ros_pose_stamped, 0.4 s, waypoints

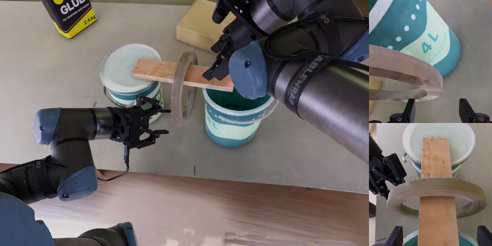R 495 -9 280, 10 56 -82, 98 -17 0, 87. L 415 106 126, 41 -70 -58, -77 7 -63, 56. Camera 54 -9 743, 50 8 -86, 9 -99 -4
right_pose: {position: {x: 0.4950, y: -0.0091, z: 0.2797}, orientation: {x: -0.732, y: -0.614, z: -0.227, w: 0.191}}
right_gripper: {position: 0.0867}
left_pose: {position: {x: 0.4145, y: 0.1058, z: 0.1261}, orientation: {x: 0.507, y: -0.729, z: 0.459, w: 0.035}}
left_gripper: {position: 0.0562}

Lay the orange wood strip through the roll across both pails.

right_pose: {position: {x: 0.4881, y: -0.0465, z: 0.3242}, orientation: {x: -0.731, y: -0.613, z: -0.229, w: 0.191}}
right_gripper: {position: 0.0872}
left_pose: {position: {x: 0.3678, y: 0.1276, z: 0.1602}, orientation: {x: 0.506, y: -0.729, z: 0.459, w: 0.034}}
left_gripper: {position: 0.0561}
